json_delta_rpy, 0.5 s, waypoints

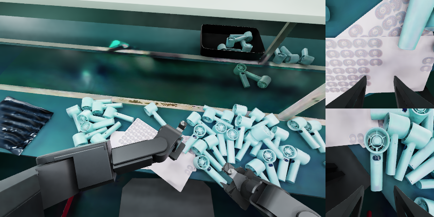R 259 -206 100, 38 26 -89, 73 -68 12, 47. L 368 0 63, -1 -2 -100, -58 -81 3, 44. Base. Camera 217 26 674, 50 0 -87, 0 -100 0

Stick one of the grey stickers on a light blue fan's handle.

{"right": {"position": {"x": -0.1, "y": 0.2, "z": -0.1}, "rotation": {"roll": 0.1, "pitch": 0.0, "yaw": 0.1}, "grip": 0.48}, "left": {"position": {"x": 0.0, "y": 2.1, "z": -8.6}, "rotation": {"roll": 0.7, "pitch": 0.1, "yaw": 0.3}}}
